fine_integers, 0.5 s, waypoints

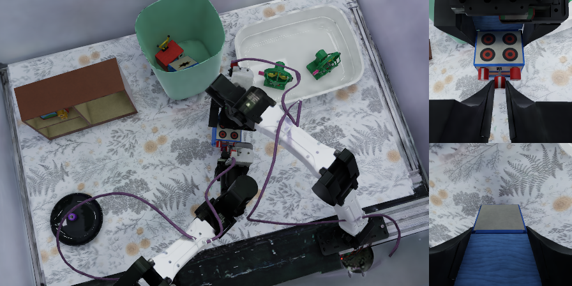R 381 -44 156, 31 4 -95, -33 -93 -15, 72. L 302 -19 163, 90 -26 -34, -33 -93 -16, 14. Camera 57 88 1387, 22 -6 -97, -27 -96 0
38086,-4364,15631,-29596,5434,-4638,7187,30246,-1854,16341,24586,-5684,17680,1404

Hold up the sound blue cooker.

38064,-4312,15733,-29577,5444,-4651,3121,31677,-2340,16575,24537,-5635,17705,0
